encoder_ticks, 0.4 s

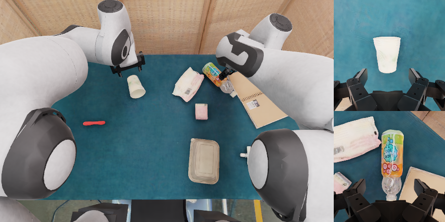R joints 4 27 -7 -109 18 140 -103, 658 -256 131, 12 14 -98, 68 -73 -2, 85. L joints -7 26 0 -107 0 132 103, 628 169 134, -2 0 -100, -42 91 1, 74. Camera 179 -18 864, 36 2 -93, 7 -100 1
2094,2351,1968,813,2247,3642,879,85,1968,2341,2044,832,2052,3546,3216,74

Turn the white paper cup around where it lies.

2163,2572,1944,1073,2150,3541,1036,85,1959,2421,2041,781,2061,3686,3192,74
